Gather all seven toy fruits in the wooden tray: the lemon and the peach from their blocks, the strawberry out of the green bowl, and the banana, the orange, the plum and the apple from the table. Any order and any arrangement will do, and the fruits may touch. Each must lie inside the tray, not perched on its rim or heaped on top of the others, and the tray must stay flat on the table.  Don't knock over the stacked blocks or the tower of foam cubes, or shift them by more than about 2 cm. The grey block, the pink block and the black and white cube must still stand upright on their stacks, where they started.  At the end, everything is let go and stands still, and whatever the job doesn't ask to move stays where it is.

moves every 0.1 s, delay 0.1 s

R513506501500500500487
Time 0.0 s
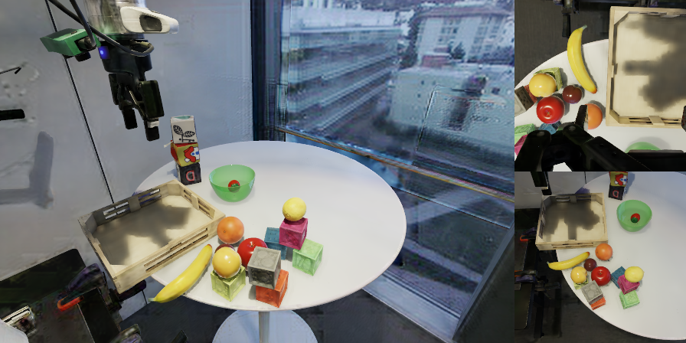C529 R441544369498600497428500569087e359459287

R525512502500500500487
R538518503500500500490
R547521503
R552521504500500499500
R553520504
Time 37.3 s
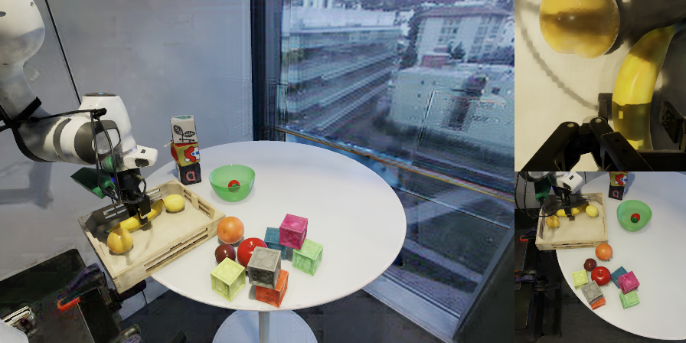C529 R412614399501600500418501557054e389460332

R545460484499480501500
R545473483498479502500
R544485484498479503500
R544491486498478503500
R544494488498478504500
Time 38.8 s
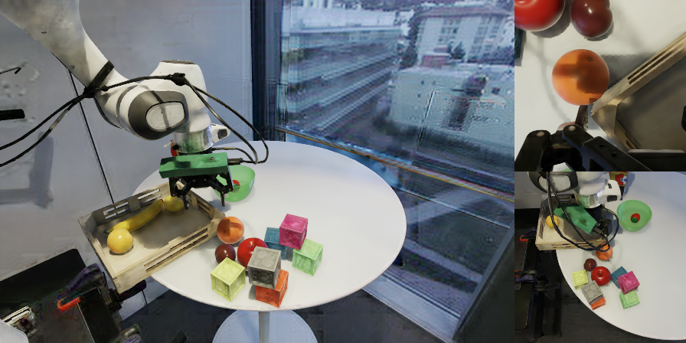C529 R464600386504600500401504488088e397459324

R525504498499486505500
R519503499500490504500
R516504500500491504500
R513503500500492504500
R512503500500492505500
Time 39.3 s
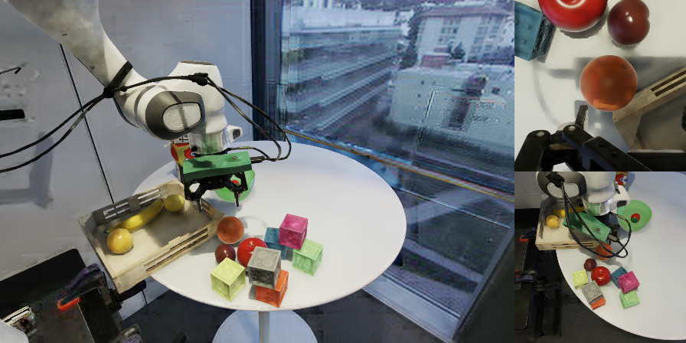C529 R472600385504600499403504476088e401460326

R511503500500493505500
R511503500500493505500
R510503500501493504500
R509503500501494504500
R508503500501494504500
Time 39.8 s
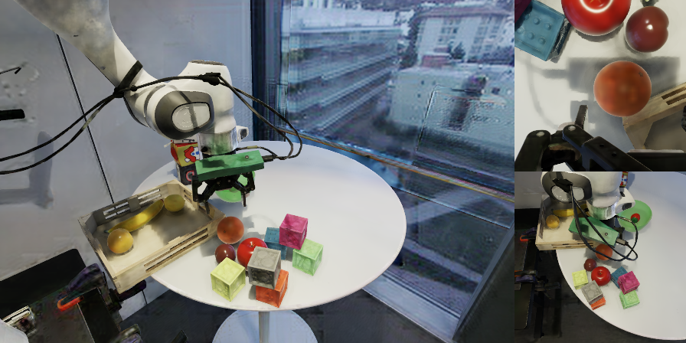C529 R476600384504600499405503469088e403461327

R505503501501495504500
R503503502501497505500
R500503502501498505500
R499502502501498505500
R499502502501498504500
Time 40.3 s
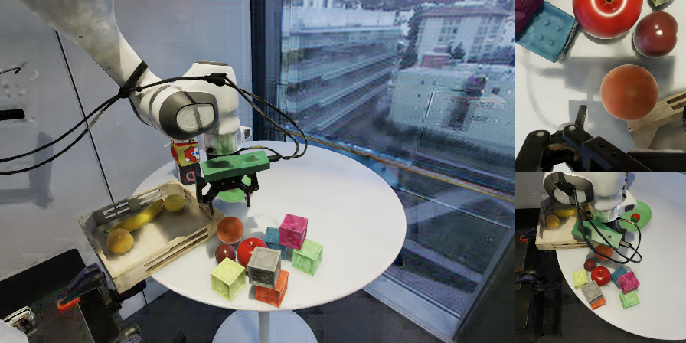C529 R478601384503600499406503467088e404462328

R498502502501498504500
R499502502500498503500
R499502502
R499501502
R499501502
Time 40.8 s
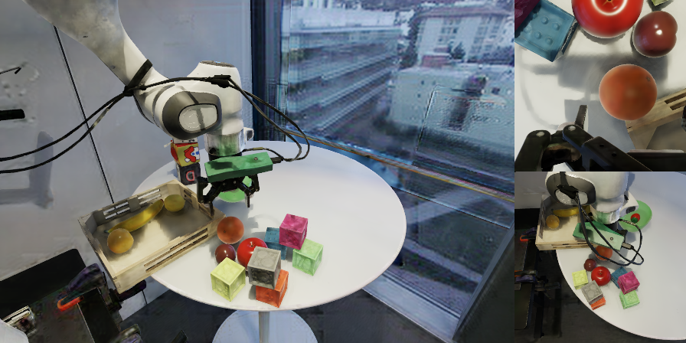C529 R478601384500600499406500466088e405462328

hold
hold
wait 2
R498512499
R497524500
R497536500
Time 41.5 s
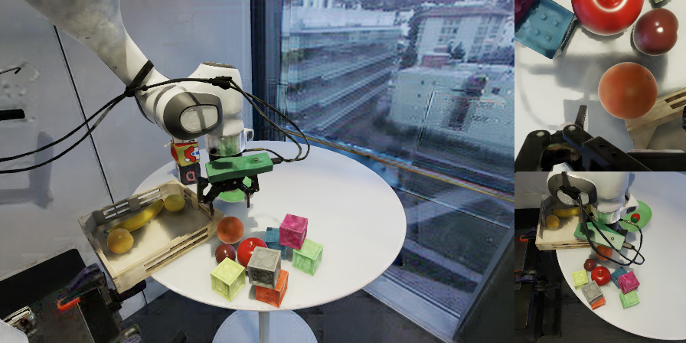C529 R477604384499600499406499465088e407464330

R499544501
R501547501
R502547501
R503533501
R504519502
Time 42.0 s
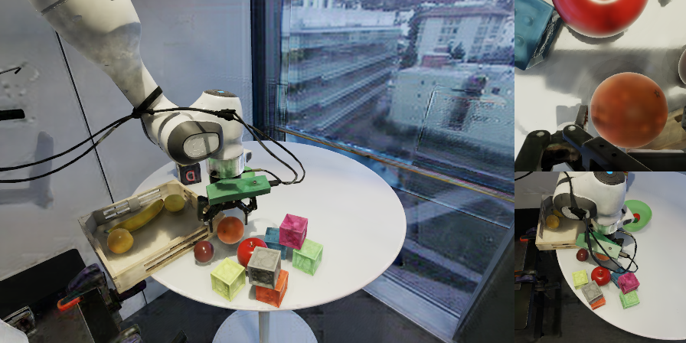C529 R475619384498600498406497466088e413468335

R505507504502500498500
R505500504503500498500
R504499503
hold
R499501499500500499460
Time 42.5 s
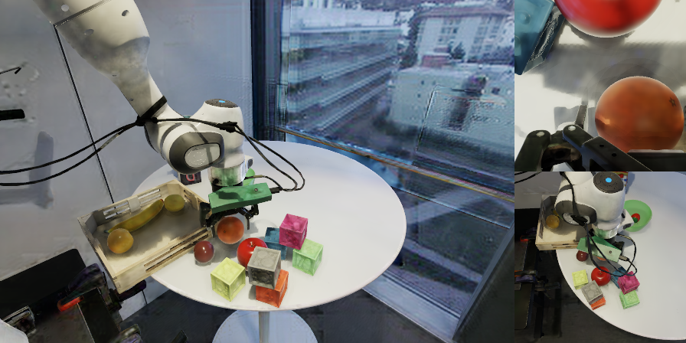C529 R477620385500600500406500466088e415469336

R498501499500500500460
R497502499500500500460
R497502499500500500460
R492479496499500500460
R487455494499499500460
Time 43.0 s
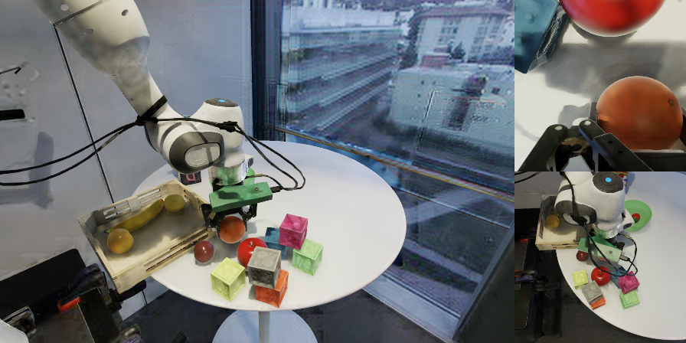C529 R477619385500600500406500466069e413468335

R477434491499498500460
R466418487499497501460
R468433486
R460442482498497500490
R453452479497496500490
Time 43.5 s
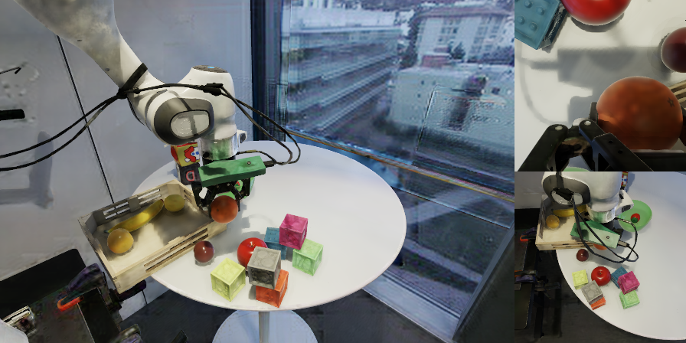C529 R472599385500600503407501464069e402460325

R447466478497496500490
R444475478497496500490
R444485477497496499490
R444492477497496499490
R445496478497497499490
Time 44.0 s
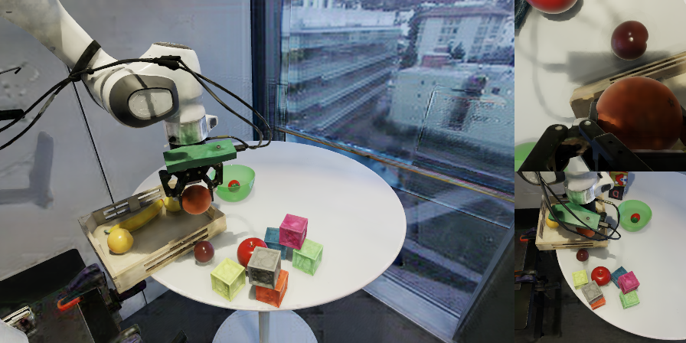C529 R452593380499600502410500456069e387455313

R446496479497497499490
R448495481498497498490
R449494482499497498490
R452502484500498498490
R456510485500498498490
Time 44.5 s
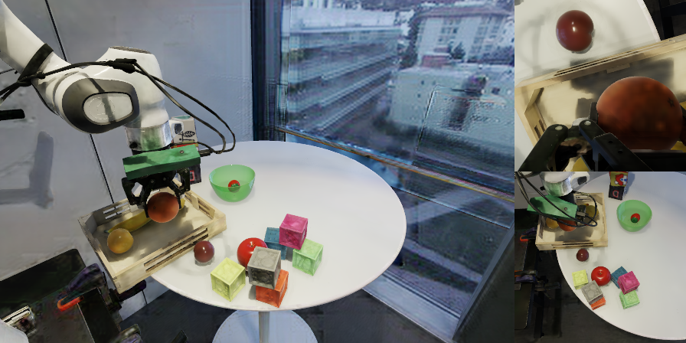C529 R436594375498600499413498450069e379454307

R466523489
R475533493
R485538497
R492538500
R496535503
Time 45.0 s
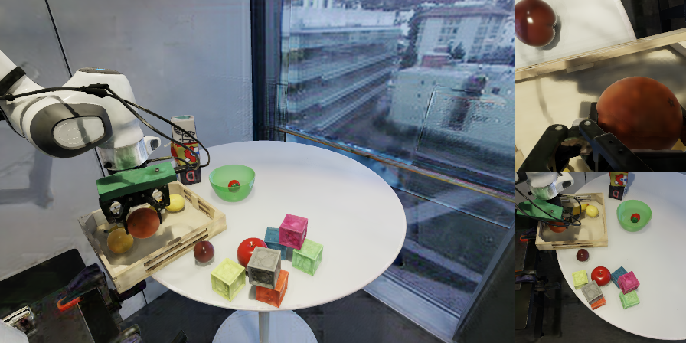C529 R428604371501600500415501448069e379454308

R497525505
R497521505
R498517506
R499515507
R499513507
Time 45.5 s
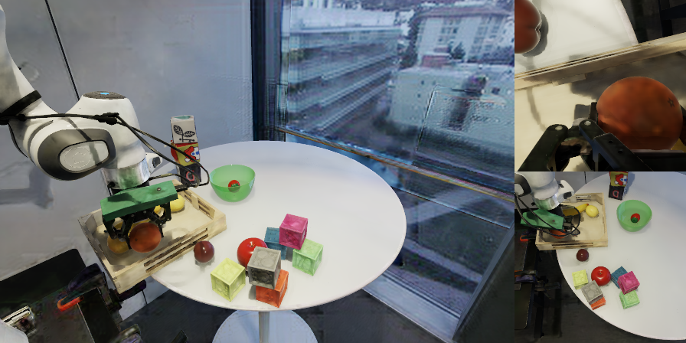C529 R427613370500600500414500448069e386455317

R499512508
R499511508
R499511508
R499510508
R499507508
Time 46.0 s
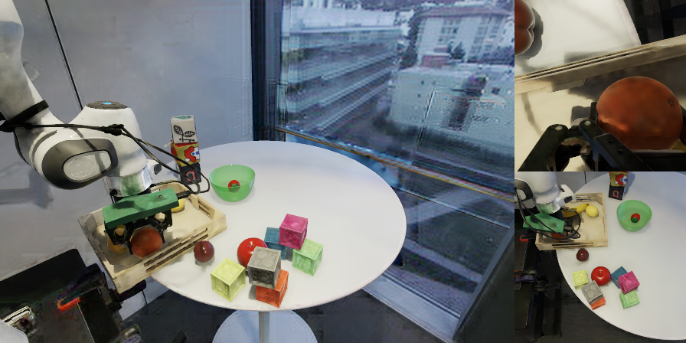C529 R427617370500600500414500448069e389456321

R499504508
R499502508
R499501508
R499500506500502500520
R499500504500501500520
